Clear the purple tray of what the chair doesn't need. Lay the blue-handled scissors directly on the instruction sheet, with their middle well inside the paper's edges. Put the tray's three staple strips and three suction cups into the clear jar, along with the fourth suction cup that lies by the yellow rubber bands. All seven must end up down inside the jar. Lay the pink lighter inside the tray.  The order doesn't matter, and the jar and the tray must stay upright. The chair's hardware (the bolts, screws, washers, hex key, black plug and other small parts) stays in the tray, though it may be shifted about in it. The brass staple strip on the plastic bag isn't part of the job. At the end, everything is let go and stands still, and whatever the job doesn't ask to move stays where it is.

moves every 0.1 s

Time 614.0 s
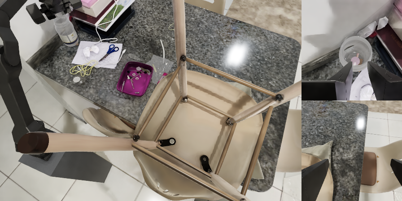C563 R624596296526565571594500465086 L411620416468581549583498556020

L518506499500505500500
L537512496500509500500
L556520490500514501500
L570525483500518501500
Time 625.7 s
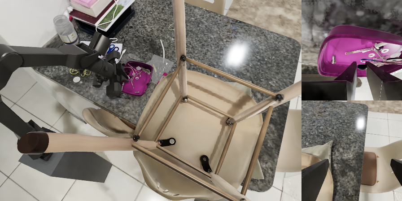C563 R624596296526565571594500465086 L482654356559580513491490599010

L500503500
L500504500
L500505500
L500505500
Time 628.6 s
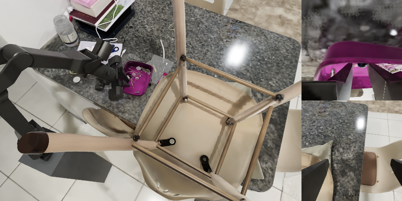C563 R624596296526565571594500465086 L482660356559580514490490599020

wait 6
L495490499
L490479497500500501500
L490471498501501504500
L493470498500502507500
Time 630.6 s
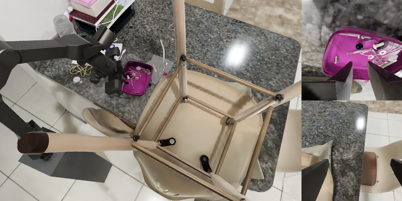C563 R624596296526565571594500465086 L480650355545588511490493599020

L503502501497497506500
L503502501497497506500
L503502501497497507500
L503503501497496507500
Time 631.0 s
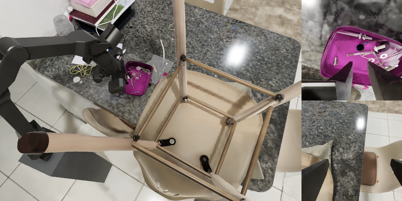C563 R624596296526565571594500465086 L481651356537593509487496599020

L503502502498497505500
L502502501497498505500
L502503501497497505500
L503503501497497506500
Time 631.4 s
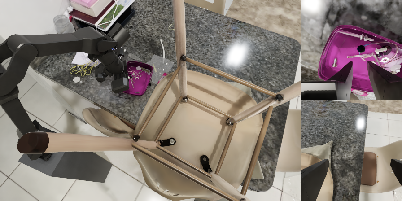C563 R624596296526565571594500465086 L482653356529595506483499599020

L503503501497497506500
L502502501498498505500
L502503501
L502503501
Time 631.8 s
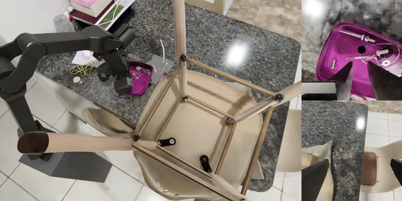C563 R624596296526565571594500465086 L482654356524597505481500598020

L501504500
L501504501
L501504500
L501503500
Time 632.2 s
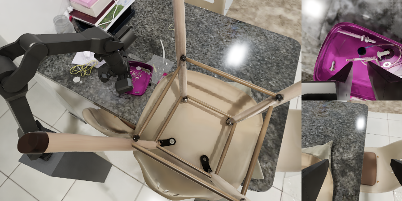C563 R624596296526565571594500465086 L483655356524597505481500598020

L501504501
L501505501
L501505501
L501504500
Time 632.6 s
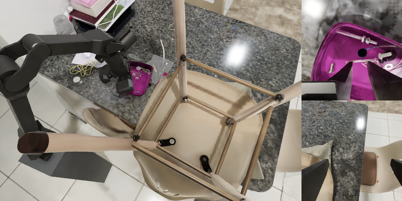C563 R624596296526565571594500465086 L483657356524597505481500598020

L502503500
L501504500
L501505501
L501505501
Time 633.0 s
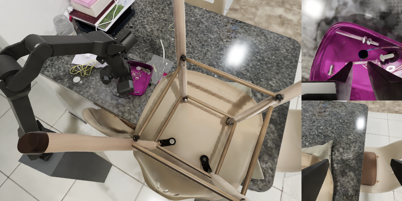C563 R624596296526565571594500465086 L484659356524597505481500598020

L501503501
hold
hold
hold
hold
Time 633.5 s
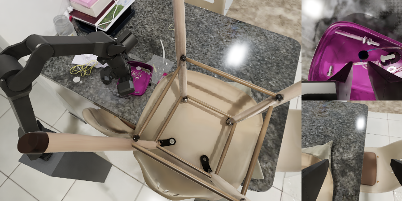C563 R624596296526565571594500465086 L484659356524597505481500598020

L500500500500500499487
L500501500500500500487
hold
hold
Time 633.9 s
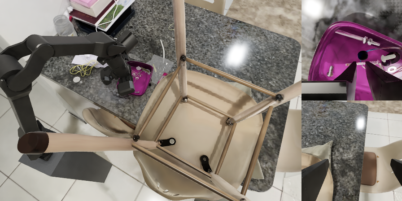C563 R624596296526565571594500465086 L484659356524597505481500598010

hold
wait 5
L499498500500502500500
L498496501500505500500
L498495501500506500500
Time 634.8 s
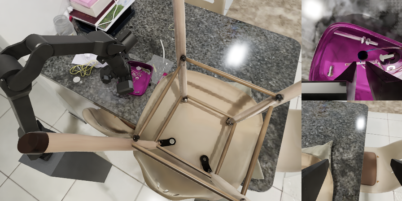C563 R624596296526565571594500465086 L484659357524597504485500599010

L499496501500505500500
L499498501500508500500
L498500502500513500500
L497501502500514500500
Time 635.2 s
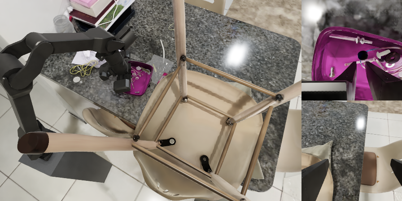C563 R624596296526565571594500465086 L483658357524597501498500600010

L496500502500514500500
L496500502501514500500
L497500502501514500500
L497501502500515501500
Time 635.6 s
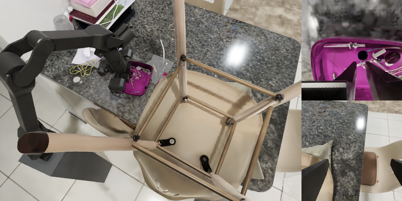C563 R624596296526565571594500465086 L482658358524597497517499599010

L497501502500516501500
L497501501500513500500
L499502501500506500500
L500503501
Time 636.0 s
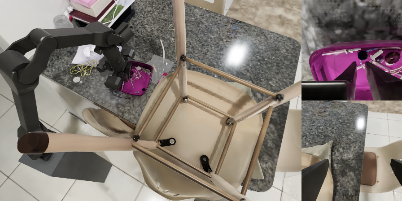C563 R624596296526565571594500465086 L481658359523597493530500595010

L500503500
L500503500
L499504500
L499504500
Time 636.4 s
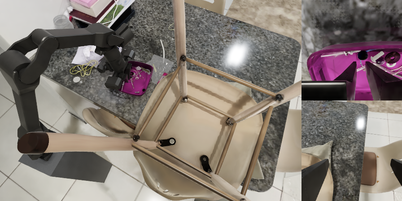C563 R624596296526565571594500465086 L481659359523597493531500595010

hold
L500500500
hold
hold
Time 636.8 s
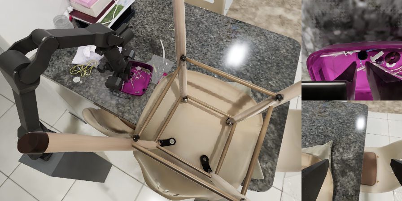C563 R624596296526565571594500465086 L481659359523597493531500595010

hold
hold
L500500500500500500511
L500501500500500500511
L500501499500500500508
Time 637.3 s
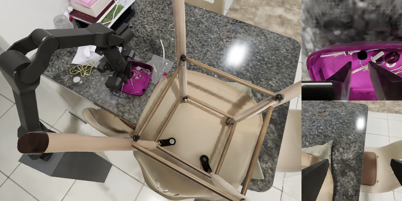C563 R624596296526565571594500465086 L481660359523597493531500595021

hold
hold
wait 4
L499483501
L498467502
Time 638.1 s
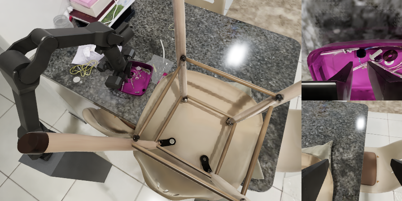C563 R624596296526565571594500465086 L481656360523597493530500595019

L504473505502502500500
L509490506503504500500
L513500508504505500500
L513500508504505500500
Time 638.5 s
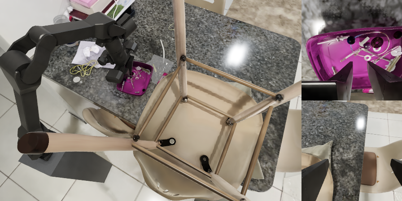C563 R624596296526565571594500465086 L484651362523597496535496594019

L513499508504505500500
L511499506504504499500
L511500506504503500500
L512501507503504500500
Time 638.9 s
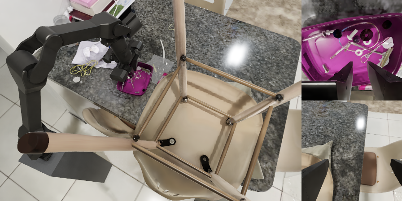C563 R624596296526565571594500465086 L489651365524597499540491591019

L513500508504505500500
L511500508504504500500
L511501506503503500500
L510500506503503500500
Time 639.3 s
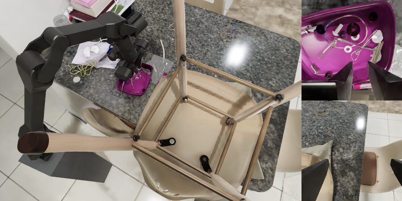C563 R624596296526565571594500465086 L493652368524597503545487588019

L508501504502503500500
L507500504502503500500
L508500504502502500500
L507500504502502500500
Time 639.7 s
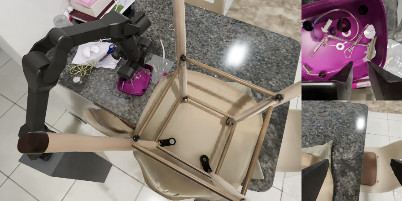C563 R624596296526565571594500465086 L496652369524597504548484586019

L506500504502502500500
L505501503
L505500503501502500500
L505500502
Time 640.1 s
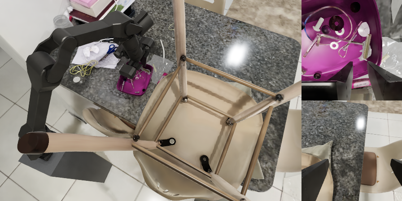C563 R624596296526565571594500465086 L498652371524597505550483585019

L505500502502502500500
L505500502
L504500502501502500500
L504500503
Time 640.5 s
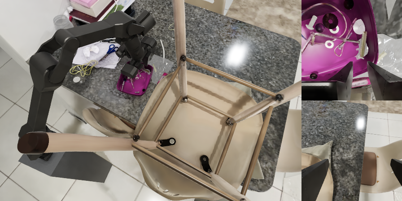C563 R624596296526565571594500465086 L500652371524597507552481583019

L504500503502501500500
L504501502
L504501502501501500500
L505500502501502500500
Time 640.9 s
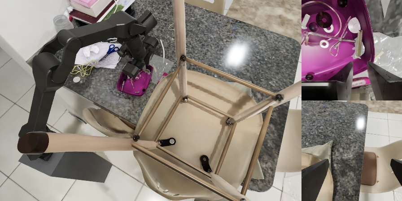C563 R624596296526565571594500465086 L501652372525597508553480582019

L505500502
L502500501
hold
hold
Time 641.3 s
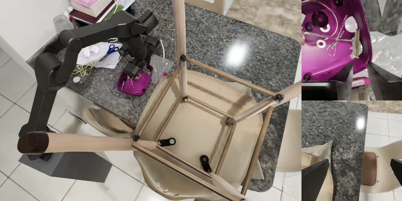C563 R624596296526565571594500465086 L502652373525597508554479582019

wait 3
L500502500500500499495
L500504501500500499495
L500505501
L500505501
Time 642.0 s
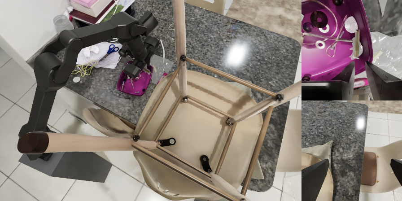C563 R624596296526565571594500465086 L502654373525596508554479582015

L500506501
L500504501
L500503500
L500503500
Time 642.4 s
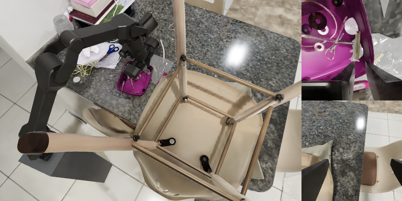C563 R624596296526565571594500465086 L502655373525596508554479582015

L500505501499500499500
L499506501
L500505501
L500503500
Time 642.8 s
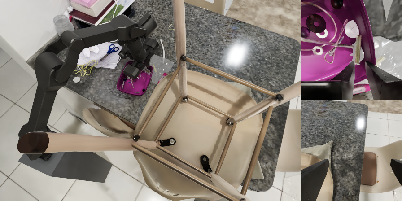C563 R624596296526565571594500465086 L502657374526596508553479582015

L500503500
L500504501500500499500
L500505501
L500505501
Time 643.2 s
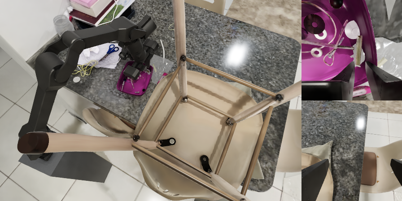C563 R624596296526565571594500465086 L502658374527596507553479582015

L500504500
L500503499
L500504500
L500505500
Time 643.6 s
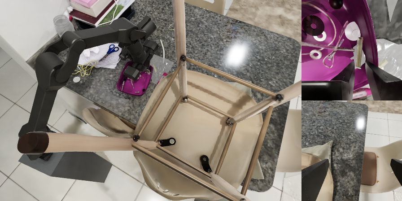C563 R624596296526565571594500465086 L502659374527596508553479582015

L500506500
L500506500
L500505500
L500503500
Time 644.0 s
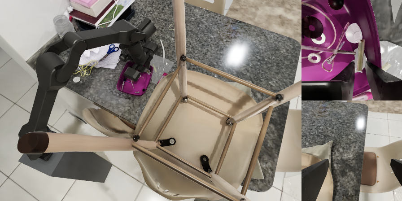C563 R624596296526565571594500465086 L502661374527596508553479582015

hold
hold
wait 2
L499501500499499499491
L499501500499499499491
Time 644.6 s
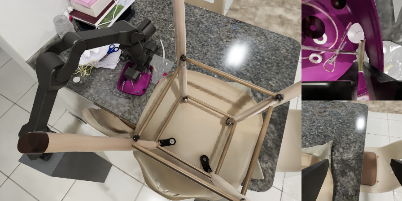C563 R624596296526565571594500465086 L502662374528596507553479582005

hold
hold
L500498500
L500497500
L497480501501501501500
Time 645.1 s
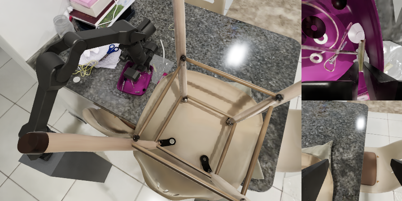C563 R624596296526565571594500465086 L502661374528596507553479582005

L493465503
L484458507505505503500
L476462511508510505500
L472465513509512507500
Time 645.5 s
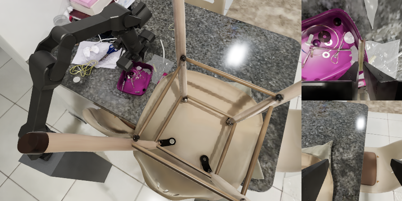C563 R624596296526565571594500465086 L495646377523597511562477575005

L470464514509511507500
L470465514509511507500
L469465514509511508500
L482478508505507504500
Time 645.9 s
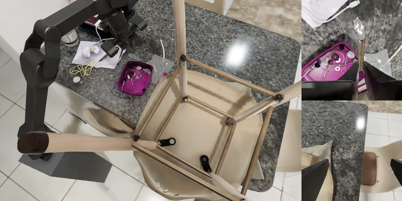C563 R624596296526565571594500465086 L484633383516597519574476562005

L494491502502502501500
hold
hold
hold
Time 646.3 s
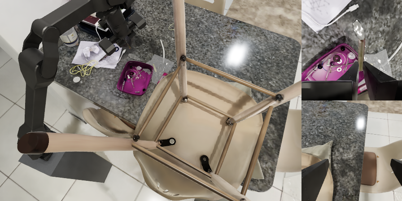C563 R624596296526565571594500465086 L484632383516597519575475561005

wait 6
L495500505501500501500
L482498518504501503500
L462495534509501506500
L443492546513501510500
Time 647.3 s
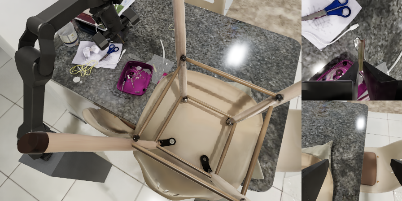C563 R624596296526565571594500465086 L474631392512596527577474559005

L427490551514500514500
L415486551514500517500
L406484546512499519500
L403483538510499520500
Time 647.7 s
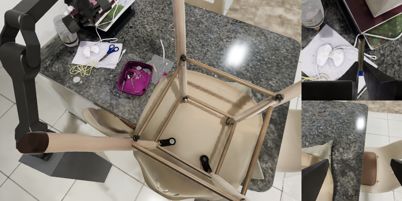C563 R624596296526565571594500465086 L440626412491590543582482555005

L407483528508498520500
L417485518505497518500
L437488510502498515500
L462493504501499509500
